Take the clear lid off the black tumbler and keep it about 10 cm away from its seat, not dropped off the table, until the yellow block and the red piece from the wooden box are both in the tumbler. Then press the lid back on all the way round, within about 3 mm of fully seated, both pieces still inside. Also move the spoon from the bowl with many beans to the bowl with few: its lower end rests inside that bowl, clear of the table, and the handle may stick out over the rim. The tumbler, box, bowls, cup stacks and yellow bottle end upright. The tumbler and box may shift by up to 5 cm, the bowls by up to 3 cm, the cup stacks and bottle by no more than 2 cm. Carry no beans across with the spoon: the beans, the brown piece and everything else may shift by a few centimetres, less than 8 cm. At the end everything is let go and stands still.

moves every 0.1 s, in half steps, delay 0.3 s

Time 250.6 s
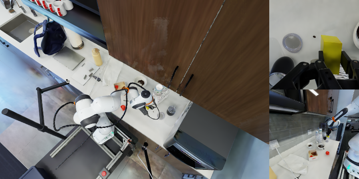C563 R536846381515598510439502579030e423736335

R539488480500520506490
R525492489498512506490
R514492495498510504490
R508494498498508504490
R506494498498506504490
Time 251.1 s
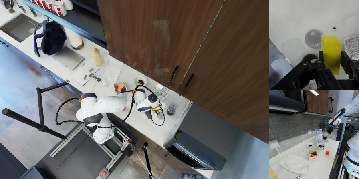C563 R548843372518598508455500590030e429736337

R506492498498504504490
R506492498498504504490
R506494498
R506496500
hold
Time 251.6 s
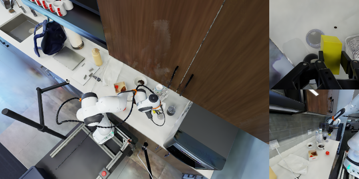C563 R549843371517598508457500590030e430736338

hold
hold
hold
hold
hold
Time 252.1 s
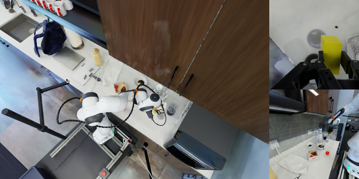C563 R550842371516599507459500591030e431736338

hold
R502500498500502500490e502500502
R516504495494504500490e513500515
R538510494488510497490e535500532
R562520493480514497490e564504549
R584536500476518499490e593508560
R602554511478520499490e623518560
R615572523482522501490e648528547
